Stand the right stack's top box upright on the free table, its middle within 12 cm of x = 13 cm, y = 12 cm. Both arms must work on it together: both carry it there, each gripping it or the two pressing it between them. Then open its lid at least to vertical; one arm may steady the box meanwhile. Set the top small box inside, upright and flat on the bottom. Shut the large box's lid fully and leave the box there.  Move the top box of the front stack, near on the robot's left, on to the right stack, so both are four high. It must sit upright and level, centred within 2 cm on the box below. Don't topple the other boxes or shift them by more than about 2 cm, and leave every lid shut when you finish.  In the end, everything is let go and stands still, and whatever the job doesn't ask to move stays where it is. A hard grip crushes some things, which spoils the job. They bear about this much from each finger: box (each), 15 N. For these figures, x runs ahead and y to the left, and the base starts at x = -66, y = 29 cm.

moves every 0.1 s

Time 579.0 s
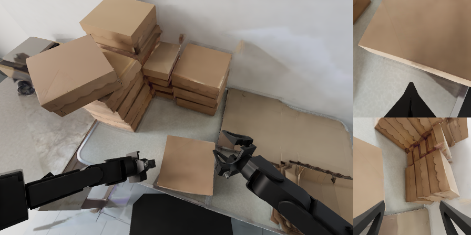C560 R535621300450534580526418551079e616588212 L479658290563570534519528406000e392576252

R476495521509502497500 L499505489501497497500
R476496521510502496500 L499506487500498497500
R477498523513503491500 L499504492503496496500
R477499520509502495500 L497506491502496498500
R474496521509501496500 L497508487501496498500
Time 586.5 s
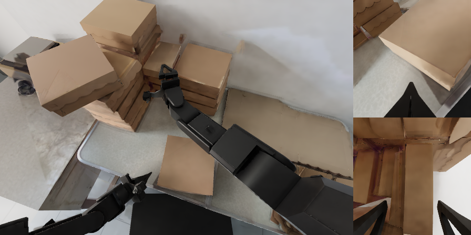C560 R489612369471500596500400500071e560595273 L477660281564542564552538423000e396585232

R498499500500500500495
R499500500500500500495
R499499500500500500495
R499500500500500500495
R499499499500500501495
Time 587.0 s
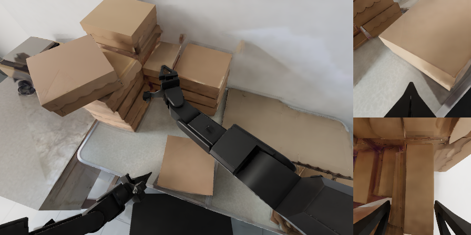C560 R489612369471500596500400500062e560595273 L477660281564542564552538423000e396585232

R499500500500500500495
R498499500500500500495
R499499500500500500495
R500500499500500500495
R500500500500500500495
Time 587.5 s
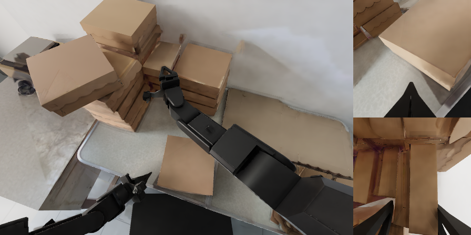C560 R489612369471500596500400500053e560595273 L477660281564542564552538423000e396585232

R499499500501500501495
R499499500500500500495
R500502500499500499495
R500500500500500500495
R500499500501500501508
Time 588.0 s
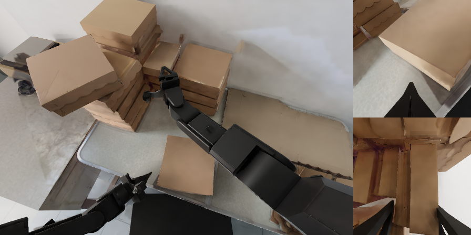C560 R489612369471500596500400500052e560595273 L477660281564542564552538423000e396585232

hold
R500502500
hold
hold
R501496500501500499500
R501491500502500499500
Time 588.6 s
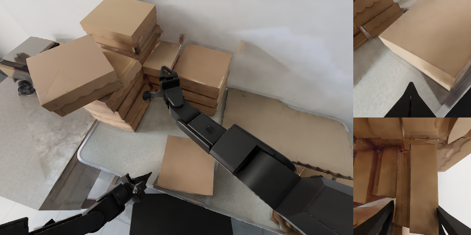C560 R489612369471500596499400500052e560595273 L477660281564542564552538423000e396585232

R501483499504500499500
R501477499505499500500
R504476498505499500500
R506477498505500499500
R513481492505499499500e522498500
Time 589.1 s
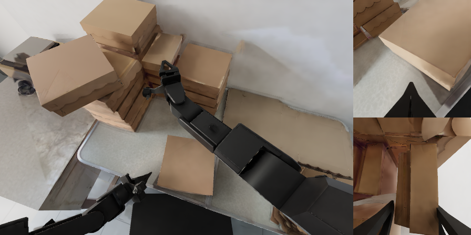C560 R491604368471494596497400493052e564595272 L477660281564542564552538423000e396585232

R521486487503499500500e530501494
R531493483
R533493480
R523498482
R526498485
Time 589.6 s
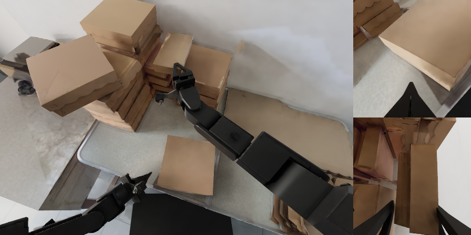C560 R502601361470493595495400491052e578596267 L477660281564542564552538423000e396585232

R530495486
R527497487499500502500
R529501487
R529497485
R526497487
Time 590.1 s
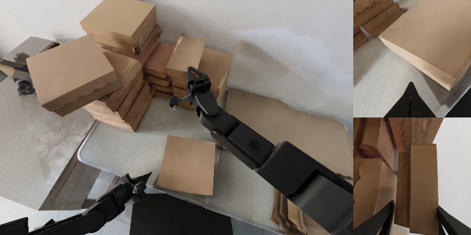C560 R515601355470494595496400492052e589595260 L477660281564542564552538423000e396585232

R530500487499500501500
R530498485
R527497487
R527501489498500501500
R524500489
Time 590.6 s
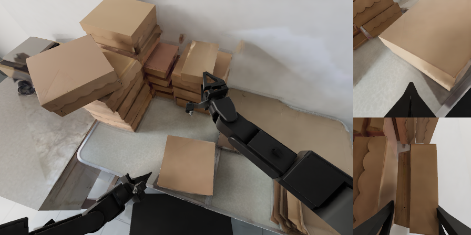C560 R527601350469495595497400494052e599593254 L477660281564542564552538423000e396585232

R526499488
R519502493
R512504497498500501500
R509505499
R513507499499501501500
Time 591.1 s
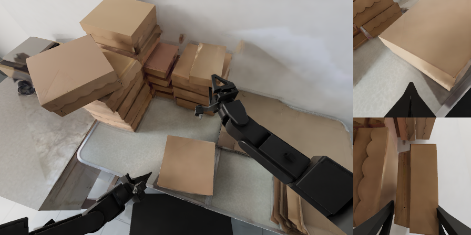C560 R533602348468495595498400494052e605592250 L477660281564542564552538423000e396585232

R513511499
R512513500497501501500
R513513501496501500500
R514512501497502500500
R513511500
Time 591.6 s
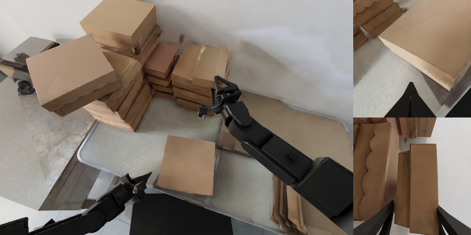C560 R535604348468496595500400496052e606591249 L477660281564542564552538423000e396585232

R511512500
R510510500
R508507500
R507506500
R507506500
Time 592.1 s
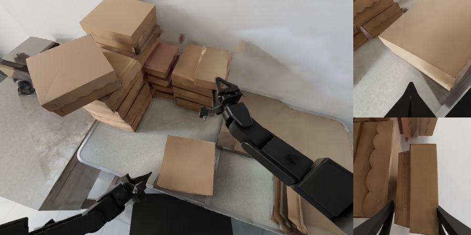C560 R536605348468497595500400496052e606591249 L477660281564542564552538423000e396585232

R507506500
R505505500
R503503500
hold
hold
hold
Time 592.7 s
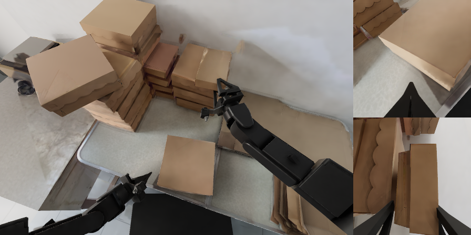C560 R538607348469498595500400498052e606591248 L477660281564542564552538423000e396585232

R501500500500500500528
R500500500500500500528
R500500500500500500518
hold
hold
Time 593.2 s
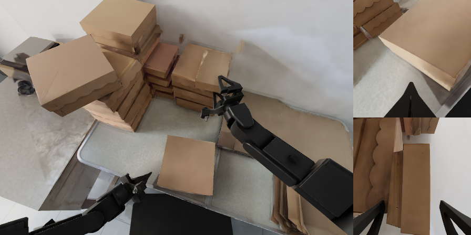C560 R538607348469498595500400498078e607591247 L477660281564542564552538423000e396585232

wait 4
R502501493
R504500486
R509500473
R509494465500499502500
R511489464499498507500
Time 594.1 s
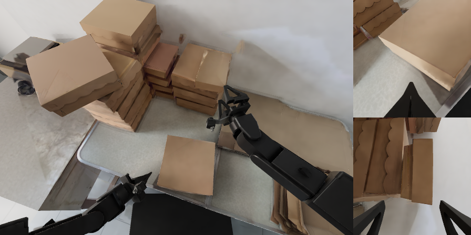C560 R543610337470500595501400501078e611590240 L477660281564542564552538423000e396585232

R510486470499498510500
R509485477499499509500
R504488484500499507500
R503488486500499506500
R504490488500499507500
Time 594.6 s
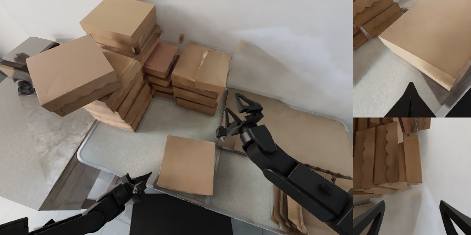C560 R548607328470500595514401504078e617587232 L477660281564542564552538423000e396585232

R504489488500499506500
R502492491499499505500
R501490492500499504500
R501491493501499504500
R501491493501499504500
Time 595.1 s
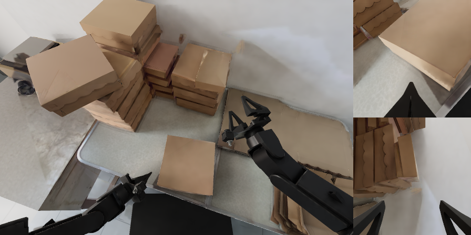C560 R551606324470500595520402506078e619585228 L477660281564542564552538423000e396585232

R501493493500499504500
R500492494500499503500
R499492496
R497492498
R497493499
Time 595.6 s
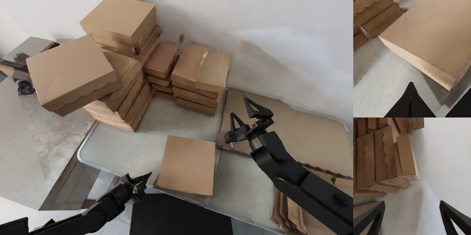C560 R551605323469500595523403507078e620584227 L477660281564542564552538423000e396585232

R497494499
R497494499
R498495500
R499497500
hold
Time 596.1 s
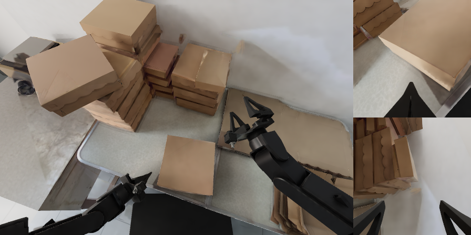C560 R551604322469499595524403506078e621584226 L477660281564542564552538423000e396585232

hold
hold
hold
R499509488496499505460 L502500500
R498518476492498509460 L504499500
R498522472491498508460 L505498500
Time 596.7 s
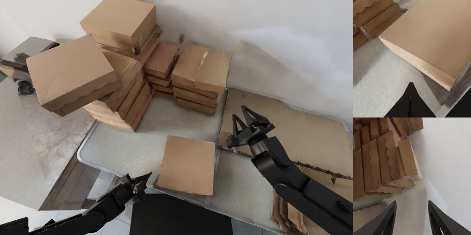C560 R551607317468502595531406513037e621584223 L477660281564542564551538423000e396585232

R497522473491498508460 L505498500
R496521472490497510471 L504499499
R495521472491497508488 L504499499
R496522471491497508500 L503499499
R496523471490497510500 L503499499
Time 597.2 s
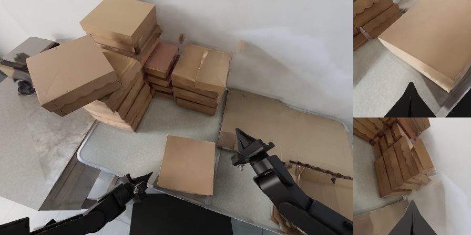C560 R550616305463509593547416527000e622583216 L478660281564542564551538423000e396585232

R496522472491497507500 L502499500
R497525471490498508500 L502499500
R497525470489498510500 L502499500
R497525472490497507500
R499527471490497506500
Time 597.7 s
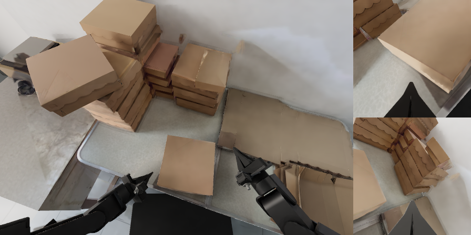C560 R548624293457516589559430541000e622581209 L478660281564542564551538423000e396586232

R500529470489498508500
R500529470490498506500
R499530469490497506500
R500530470489497508500
R500529471490497506500
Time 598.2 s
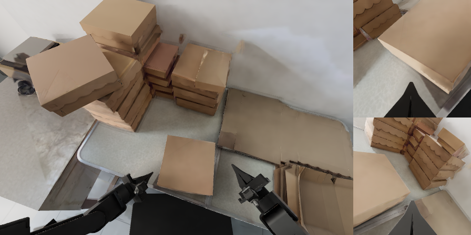C560 R547633281450520584567448552000e622580205 L478659281564542564551538423000e396586232

R498534474491498504500
R496539478492499504500
R494544478492499504500
R492532484494500502500
R491532490497500500500
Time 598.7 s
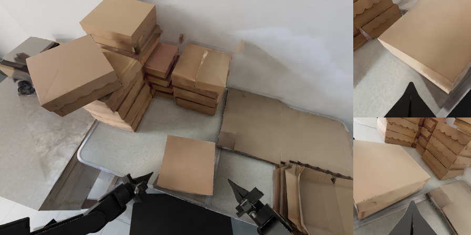C560 R546646272446525581569458559000e618583203 L478659281564542564551538423000e396586232

R488535495
R485547494
R489533498
R487517502 L508500499
R481506503 L516500497
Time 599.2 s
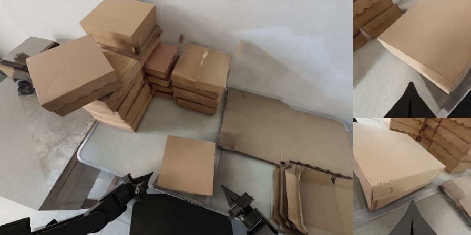C560 R542658270447527581569459559000e611589203 L479660282564542565551539424000e397586232

R477503505 L519499497
R478502505 L516499495
R485503503 L509501496
R488503502 L506502496
R491501501498499500500 L504499496497501501500
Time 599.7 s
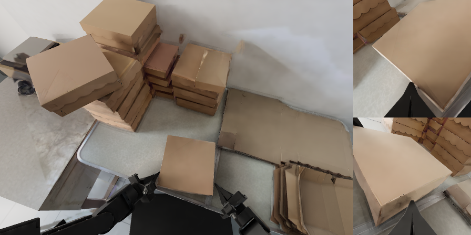C560 R537659271447527581569459559000e609591203 L485659281564542565552539424000e399588232

R492499501496499501500 L502498496495501501500
R493491501492499502500 L500490496491501501500
R491482502489499504500 L499486496487501501500
R492473502487498505500 L502476500486502501500
R492471502485499506500e518486501 L502472504485501501500
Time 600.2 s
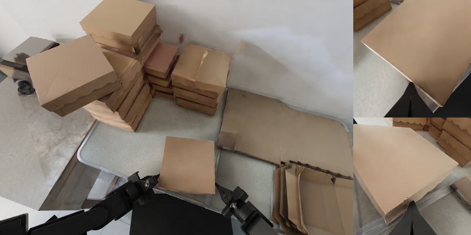C560 R537656271447544573570475566000e614588205 L485656278561559553550522417000e395584234

R492467505485499506500e518486503 L503468506484501501500
R492466506484500506500 L504468507483501501500
R492465507484499506500 L505467511484501501500
R493466510485499506500 L503467513484501501500
R494467514485499506500 L503468515484500501500
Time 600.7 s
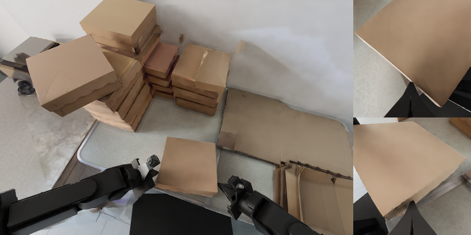C560 R536646269444564553572506569000e622581208 L485645278556578526550493414000e390577242

R495467518486499506500 L503469516485501502500e499493516
R496467520486499506500 L504471516484501502500e502496518
R497470519485499505500 L505472518484499501500
R499473520486499504500 L507473521485500501500
R499474520486500504500 L507475520485500501500
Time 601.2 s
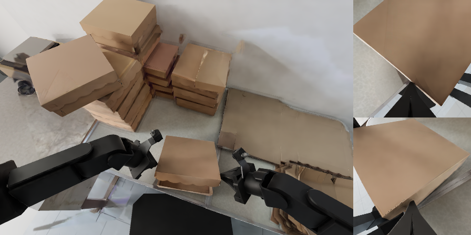C560 R537635274439574528570535562000e627577216 L485634283551586497551467420000e391575251

R498478518489500503500 L506481519488500501500
R497480518492500503500 L505487518490499501500
R500487511496499503500 L498493513494499500500
R506492507 L493497511
R513497501e507491495 L485500507
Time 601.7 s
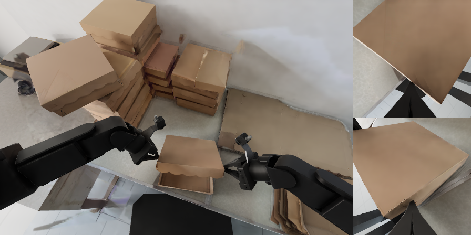C560 R539629279436574520568544558000e629575221 L486628286551585485549458424000e393574257

R517499500e509488493 L478501508
R513506495506504500500 L479506506505496500500
R507513490512507499500 L488510501510496497500
R501517483513507500500 L495511490510498494500
R496513483514507501500 L497511483508499494500
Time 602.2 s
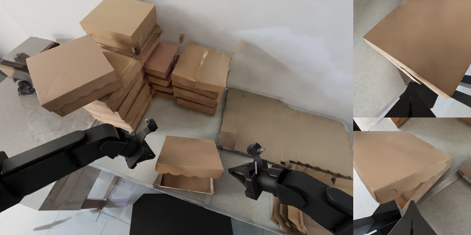C560 R544631276438568539573532560000e630572212 L483631287557582499548465420000e389572252

R497513486514508501500 L495510487509498495500
R494514485513508502500 L496509489510498494500
R496517485513507501500 L496509488509498494500
R499520485513508501500 L495509488509498495500
R500522483512508500500 L496509489510498495500
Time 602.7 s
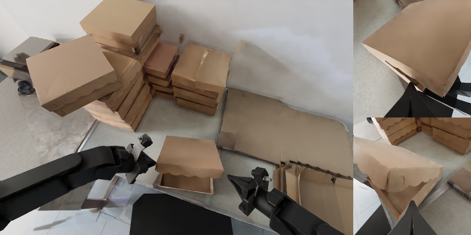C560 R542633272443549566580516558000e625575199 L484634283567572517547477415000e386572243

R498523482511508500500 L496510487509498495500
R498523483512508500500 L495511487509498495500
R497524482512508500500 L494512488509498495500
R497525480511508500500 L493514488509498495500e499503479
R496525480511507500500 L491517488509498496500e500504479
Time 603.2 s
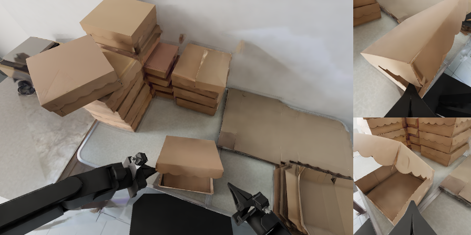C560 R543637268453526584588503548000e615580189 L485636277576557531545489412000e386574235

R481520487508505500500 L492517490507497497500
R467517495503503499500 L493516492507497497500
R465508500502502501500 L496512495505498497500
R465503506e469519497 L498516494503498498500
R464502512e470520501 L501518497506498498500
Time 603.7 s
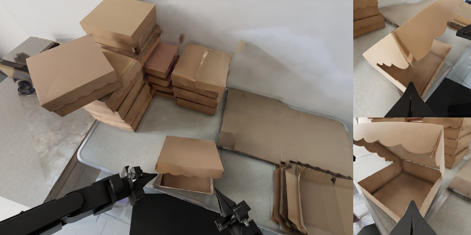C560 R531641265457522587590499544000e603588185 L485640275579546541547498412000e387576229

R461500514 L503521495505498498500
R465495516 L506524498
R471495514 L506524501
R476492513 L508521503
R478491513 L506516504
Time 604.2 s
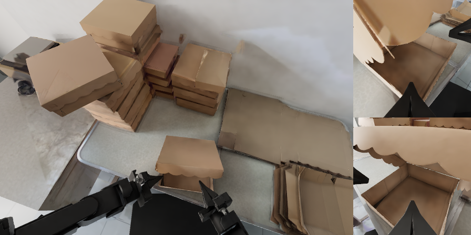C560 R520641271457524587590499544000e594594186 L490647275579543544549499413000e393583228

R480491511 L503513506
R483491510 L501511505
R486490509 L499510502
R489489509 L498509501
R489488509 L497509501
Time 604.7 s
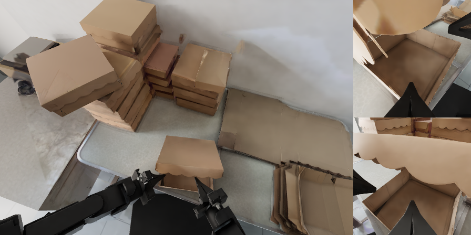C560 R517639273457524587590499544000e591595188 L491650276579543544549500413000e395585229

R489488509 L497510501
R489490507 L498508501
R491491506 L498509501
R491493506 L498509501
R492493505 L497508501
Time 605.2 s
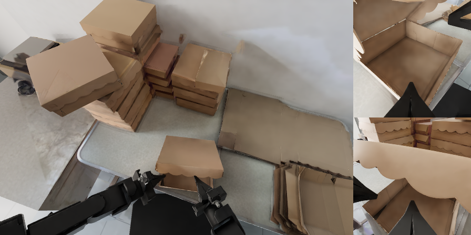C560 R516637274457523587590500544000e591596188 L491652276579543544549500413000e396585229

R492494505 L497506501
R492494504 L497505501
R492495504 L497504501
R492495504 L498503502
R494497503 L499502501
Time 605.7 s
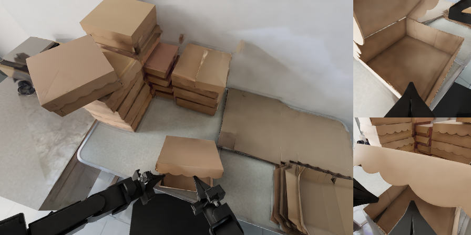C560 R515636275457522588590500544000e590596188 L491653277578544544549500413000e396586230

R497498502
hold
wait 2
L500502500
L500505500
L500505500
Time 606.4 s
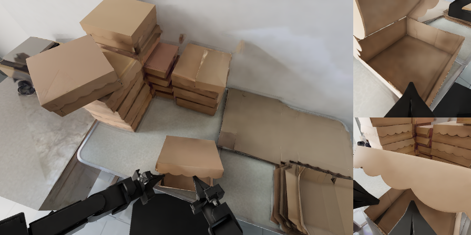C560 R514635276457522588590500544000e590596189 L490653277579543544549500413000e396586230

L500504500
L500503499
L500503499
L500503499
L500502499
L500502499
L500502499
R500498503 L500502499
R501495506 L500503499
R502488512 L500503499
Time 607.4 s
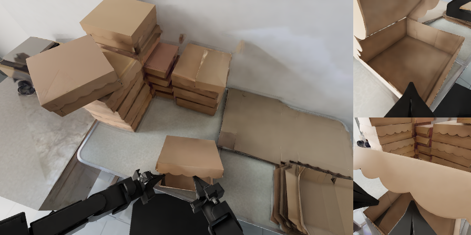C560 R514635277457523587590500544000e590597190 L491653277579543544549500413000e396586230

R503483516 L500502499
R505478522 L500503499
R506475525501499500500 L500503499
R508473529 L499503499
R511473531 L499502499
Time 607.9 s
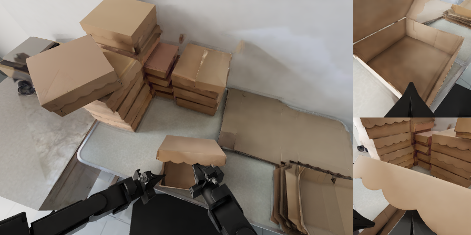C560 R513625287456522587589500545000e591599196 L491653277579543544549500413000e397586230

R512477530 L499503499
R511479530 L499502499
R512482532 L499502499
R512485534 L499502499
R512489535 L499502499
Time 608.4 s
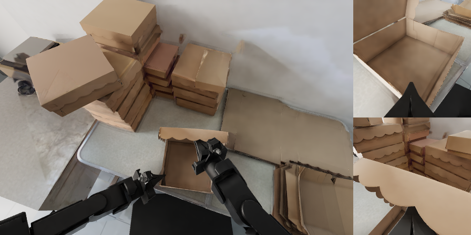C560 R515616302455522587589501546000e592601207 L491653277579543544549500413000e397586230

R512492536 L499503499
R513498536 L499502499
R513503536 L499502499
R513511535 L499502499
R512514536 L499502499
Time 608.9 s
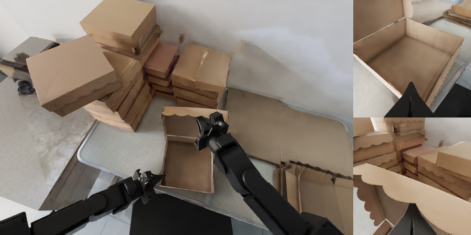C560 R517612319455519587589500546000e592603220 L491653277579543544549500413000e397586230

R512515531 L499502499
R512514526 L499503499
R510513518 L499502499
R508511514 L499502499
R507509508 L499503499
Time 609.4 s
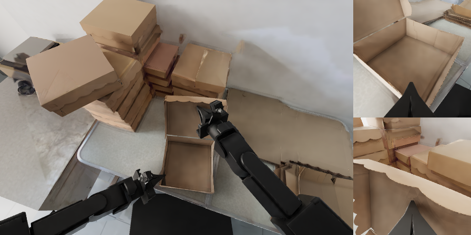C560 R520614328455520587589498546000e592603228 L491653277579543544549500413000e396586230

R506508504 L499503499
R505505497 L498497499
R504503492 L498493499
R503497481 L496480499
R502491472 L497468500
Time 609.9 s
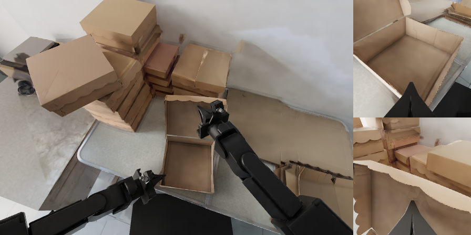C560 R520613326456521587589499545000e592603226 L491651277578545543548500412000e395585230

R501492470 L493457503500499500500
R501493475 L491455506498497502500
R503495480e503498480 L492455507498497502500
R503495479 L491455507498497504500
R505495480497500499500 L490455508496496506500
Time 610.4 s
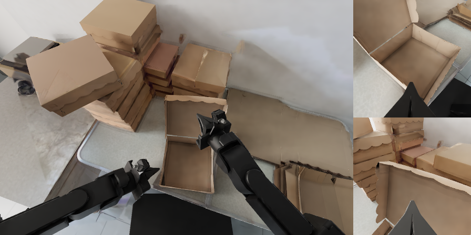C560 R518609316455521587589500546000e592603218 L486636280571556543553499415000e388577230

R505491483497501500500 L490454509497496505500
R507488486497501499500 L493452511498497504500
R507490487495502498500 L493452513497498505500
R508488489495502498500 L494451517499498504500
R507488491495502499500 L497451519500499503500e495492508
